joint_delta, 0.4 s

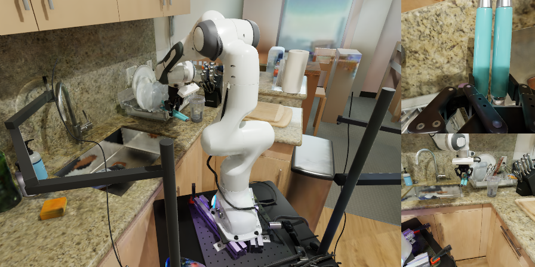R joints -2 5 15 -126 3 138 -31, 559 139 294, 11 8 -99, -65 76 -2, 48. Camera -659 302 845, 85 -22 -49, -25 -97 1

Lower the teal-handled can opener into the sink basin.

R613675509592384558687460
